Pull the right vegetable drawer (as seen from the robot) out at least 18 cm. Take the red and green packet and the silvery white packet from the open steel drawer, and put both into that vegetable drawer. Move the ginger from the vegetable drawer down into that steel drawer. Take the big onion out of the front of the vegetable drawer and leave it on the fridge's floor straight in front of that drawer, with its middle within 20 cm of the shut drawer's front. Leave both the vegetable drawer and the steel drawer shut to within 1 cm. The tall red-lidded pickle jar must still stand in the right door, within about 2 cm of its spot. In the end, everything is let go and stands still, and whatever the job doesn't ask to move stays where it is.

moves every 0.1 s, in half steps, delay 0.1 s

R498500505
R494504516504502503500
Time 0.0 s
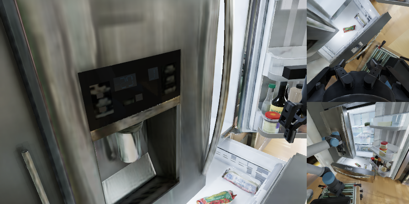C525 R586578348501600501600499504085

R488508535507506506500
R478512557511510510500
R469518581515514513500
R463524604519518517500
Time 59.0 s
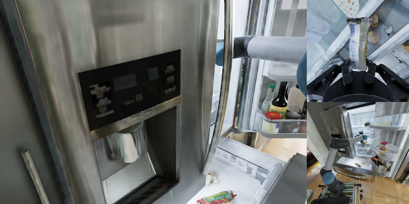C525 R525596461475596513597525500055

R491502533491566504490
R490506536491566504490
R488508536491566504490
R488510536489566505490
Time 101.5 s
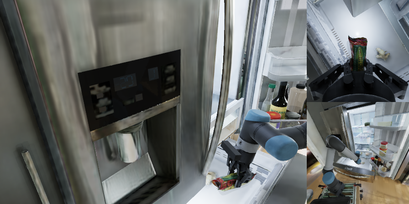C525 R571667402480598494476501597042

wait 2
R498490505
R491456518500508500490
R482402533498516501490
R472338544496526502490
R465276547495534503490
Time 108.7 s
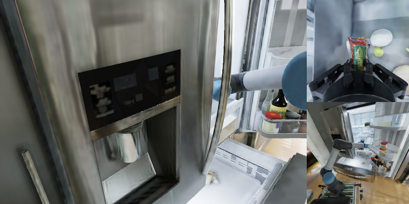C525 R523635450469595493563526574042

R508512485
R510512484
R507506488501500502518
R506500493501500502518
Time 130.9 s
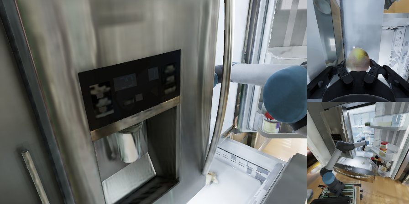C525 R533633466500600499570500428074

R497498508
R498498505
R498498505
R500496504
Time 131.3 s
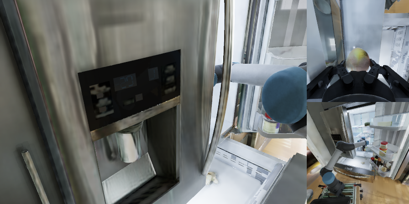C525 R532633466500600499570500428074

R500496504
R499498503
hold
hold
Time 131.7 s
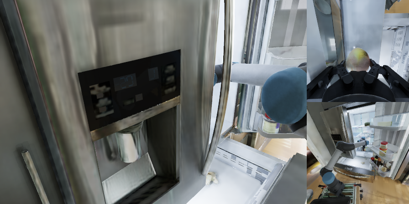C525 R532633467500600500570500428074

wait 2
R506506499
R514514496
R517522494
R523526492
R524526491
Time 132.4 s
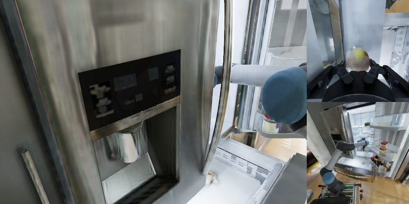C525 R533634467500600500570500428074

R526526490
R527526492
R527526492
R527526492
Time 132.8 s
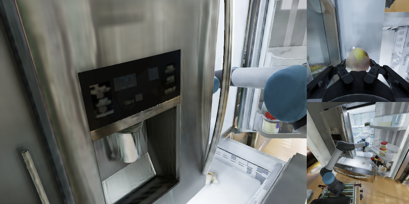C525 R536638466500600500570500428074

R526526490
R523524492
R521524492
R516522492
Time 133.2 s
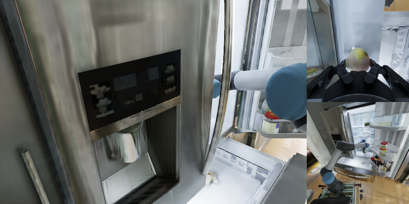C525 R538642465500600500570500428074

R514522493
R513522494
R511522495
R509514496500500500514
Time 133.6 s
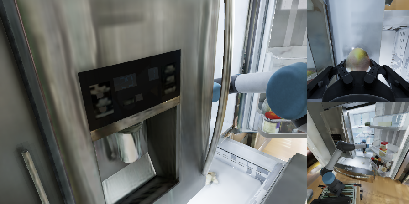C525 R540645464500600500570500428074

R505508497500500500511
R505504497499500498511
R503500496499498498511
R503490496499498498507
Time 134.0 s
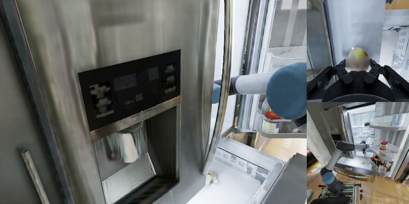C525 R540647464500600500570500428081

R503480496
R501470497
R501460497
R500454500
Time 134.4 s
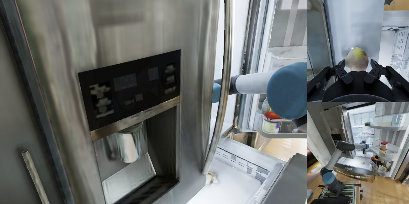C525 R541646464500600499570499428085

R500452500
R500450500
R500450500
R500458500
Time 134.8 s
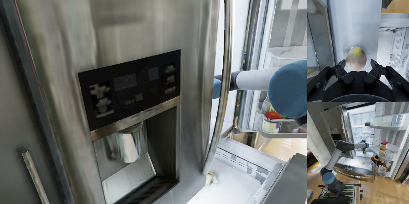C525 R541642464500600499570499429085

R500468500
R500478500
R500484500
R500488500
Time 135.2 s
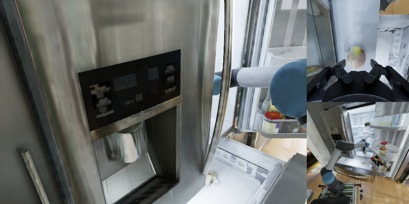C525 R541638464500600499570499429085

R500490500
R500494500
hold
hold
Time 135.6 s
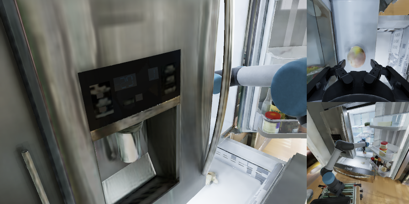C525 R541636464500600499570499429085

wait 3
R503500496500498500500
R511492486500490500500
R526480470502476499500
R542468449502462499500
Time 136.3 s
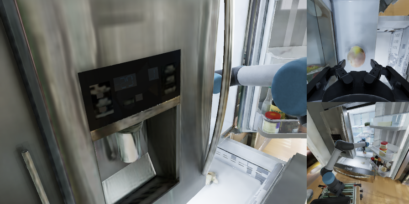C525 R541636463500600500571500430085

R559456428504448498500
R573450406505436497500
R582448388505426496500
R591450373505422496500
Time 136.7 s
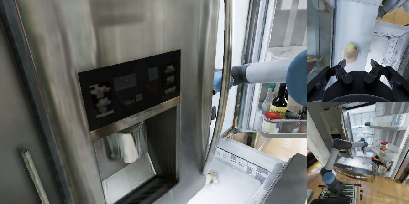C525 R547631456501600501584500445085

R591456364504420494500
R590464363504422494500
R583472370502430495500
R571480387502440495500
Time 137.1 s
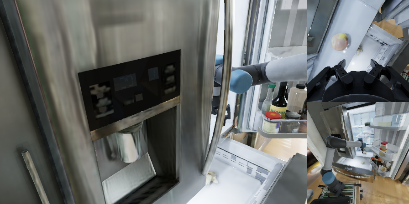C525 R557625440502600504597499475085

R554488413501456497500
R534494442501470497500
R521500466500484500500
R511502481500492500500
